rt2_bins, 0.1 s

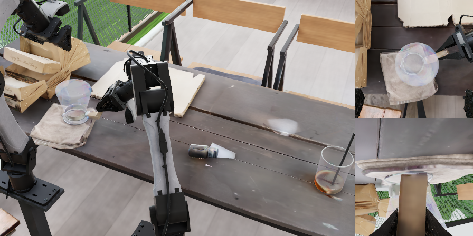R 343 196 69, -34 75 -57, -93 -35 10, 22. L 280 278 312, 48 1 -88, 0 -100 -1, 94. Camera -534 -495 877, 71 33 -62, 43 -90 0

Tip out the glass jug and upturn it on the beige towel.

0 131 126 129 126 128 128 255 128 128 128 128 128 128 0
